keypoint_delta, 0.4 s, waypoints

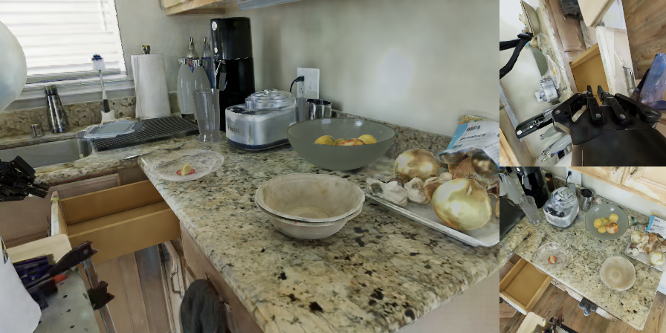R -555 351 807, 82 53 22, -54 84 2, 20. Camera 360, -2 36 93, 100 5 0

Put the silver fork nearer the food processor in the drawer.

R656419604448586444420563473
